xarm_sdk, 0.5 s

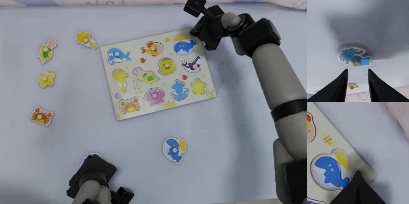R 580 -227 19, 26 44 -86, 87 -50 1, 0. L 212 86 34, 26 32 -91, -78 62 0, 32. Camera 292 -55 620, 14 -6 -99, -5 -100 6
right.set_servo_cartesian([580.0, -226.7, 18.9, 179.3, -30.5, 60.3])
right.set_gripper_position(0)
left.set_servo_cartesian([211.7, 85.7, 34.4, 180.0, 24.1, -128.7])
left.set_gripper_position(298)

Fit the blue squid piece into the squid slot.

right.set_servo_cartesian([580.0, -226.6, 18.9, 179.3, -30.5, 60.3])
left.set_servo_cartesian([213.2, 84.6, 20.0, 180.8, 23.9, -128.5])
left.set_gripper_position(302)
